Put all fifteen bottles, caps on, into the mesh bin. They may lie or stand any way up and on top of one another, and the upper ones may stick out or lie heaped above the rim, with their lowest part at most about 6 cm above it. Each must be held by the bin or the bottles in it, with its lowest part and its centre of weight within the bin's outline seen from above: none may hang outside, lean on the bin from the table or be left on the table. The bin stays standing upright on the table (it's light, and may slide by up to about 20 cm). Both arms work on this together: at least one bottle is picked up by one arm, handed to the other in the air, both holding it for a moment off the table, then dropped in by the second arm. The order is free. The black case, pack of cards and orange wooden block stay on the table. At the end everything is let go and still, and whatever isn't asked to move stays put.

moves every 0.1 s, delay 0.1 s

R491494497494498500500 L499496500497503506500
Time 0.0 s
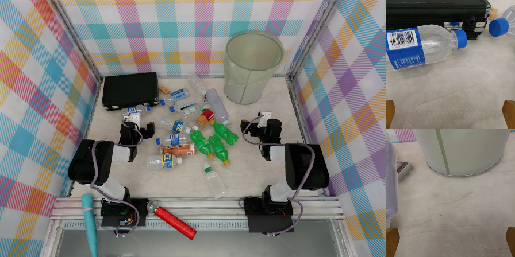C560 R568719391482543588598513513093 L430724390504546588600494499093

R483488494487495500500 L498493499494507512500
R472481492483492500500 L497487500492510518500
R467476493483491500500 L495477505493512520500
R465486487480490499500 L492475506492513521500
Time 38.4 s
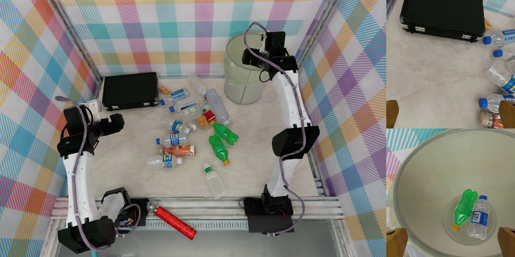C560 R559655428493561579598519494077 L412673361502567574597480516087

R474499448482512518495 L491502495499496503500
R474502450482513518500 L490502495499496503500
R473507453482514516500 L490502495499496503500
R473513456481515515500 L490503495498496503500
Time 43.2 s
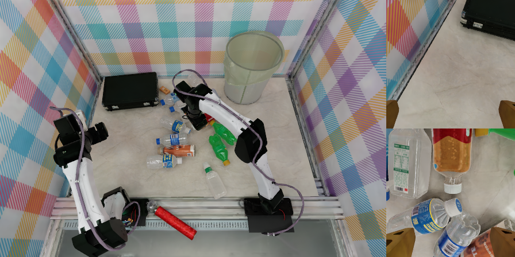C560 R496705383496597524558522422065 L394677351470569566591500542087

R499512504500500501495
R498523507500501501495
R497534510500501501494
R495541512
R494542514502501502495
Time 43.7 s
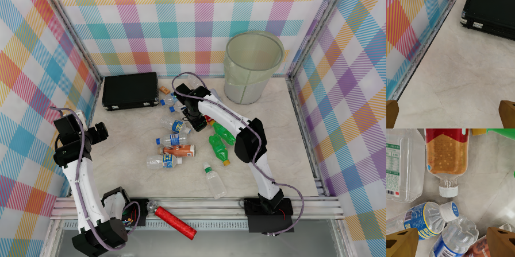C560 R496713383498598522559519421057 L394677351470569566591500542087

R494541516502502503500
R495537517503502503500
R496532517503502503500
R498528515503502503500
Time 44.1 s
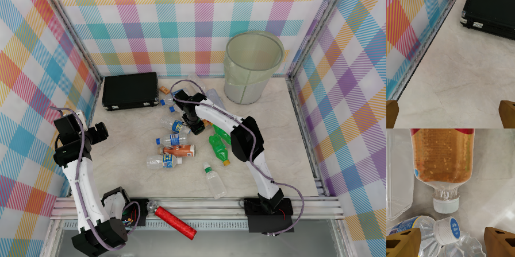C560 R495725385498598522559519421054 L394677351470570565591500542087

R499519512503502503500
R500517510502502503500
R501516510502502502500
R501518510
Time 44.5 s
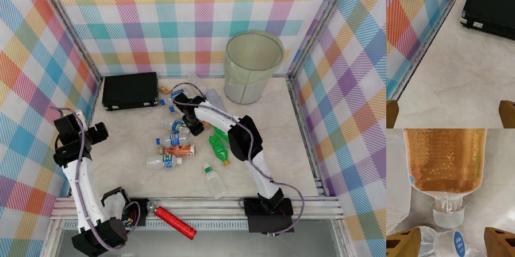C560 R494728387497597523558520421054 L394677351470570565591500542087

R502519508
R503518507
R504517507
R503517508
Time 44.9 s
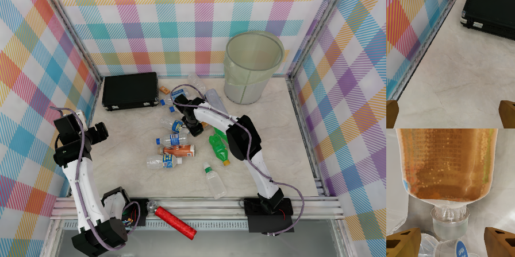C560 R494731387497597523558520421054 L394677351470570565591500542087

R504515508
R504512507501502501482
R504509506501502501482
R504508505501501501491
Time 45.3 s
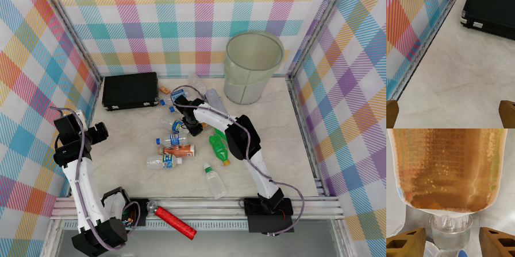C560 R494733388497597523558521421037 L394677351470570565591500542087

R504508505
R504508505
R503505504
R501503503500501501470
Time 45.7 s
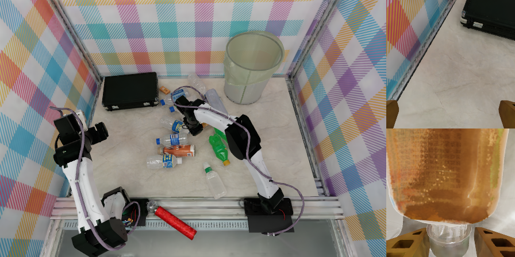C560 R495734389497597524557521421037 L394677351470570565591500542087

R500501501500500501470
R499501500500500501478
R500501499500500500479
R500501499499500500479
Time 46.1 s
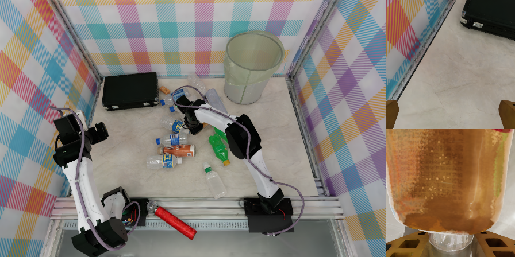C560 R495735389497597524557522421029 L394677351470570565591500542087

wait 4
R500479499503500504490
R500457499507500507490
R504435501511493507490
R507414504514485508490
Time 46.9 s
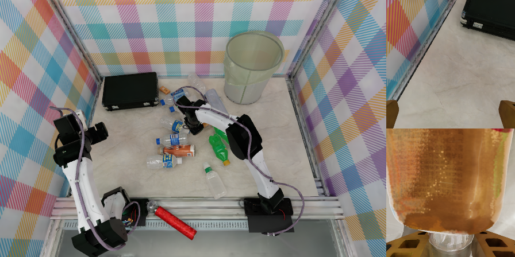C560 R496732388496597525557523421029 L394677351470569566591500542087

R504422507513486507490
R509421508514483505490
R514425506514480502490
R519419506516476500490
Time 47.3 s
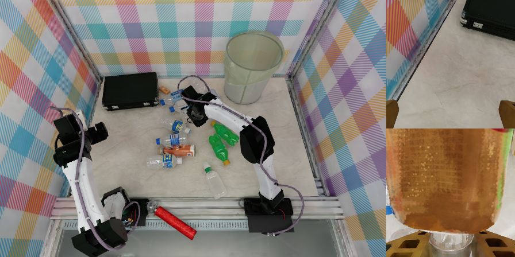C560 R499711393486592537567536435029 L394677351470569566591500542087

R515430503513481501490
R516423504515480501490
R518420506517478499490
R522410510520476498490
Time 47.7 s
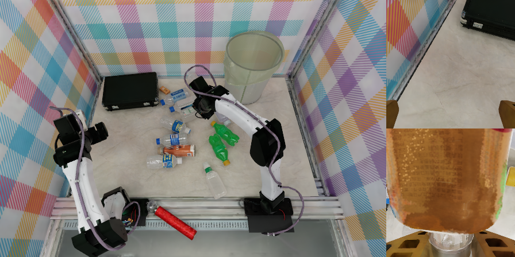C560 R505699395483589542576539448029 L394677351470569566591500542087

R516421506517482500490
R519418507519482499490
R521419506520480497490
R527416511522479494490
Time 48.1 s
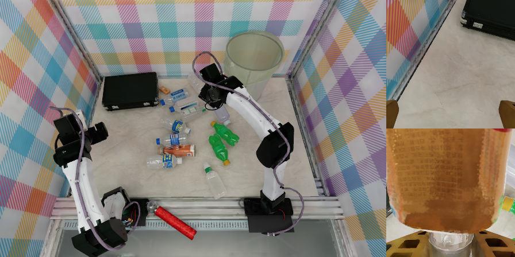C560 R513681401479583552585542468029 L394677351470569566591500542087

R522428507519484496490
R523425507521484495490
R524428507521484494490
R529423513523484492490
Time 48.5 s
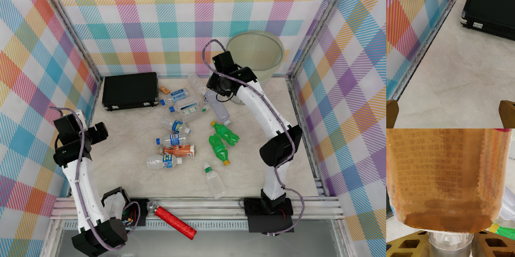C560 R520669406478577560590539482029 L394677351470569566591500542087

R534426518524486491490
R533434518524487490490
R529450519521488489490
R526456521520489489490
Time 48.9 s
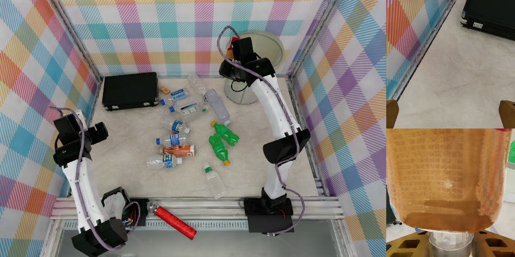C560 R533656414482569570595531494029 L394677351470569566591500542087

R514457516518490493490
R513458521520491494490
R514462525520492493490
R520466532521493492490
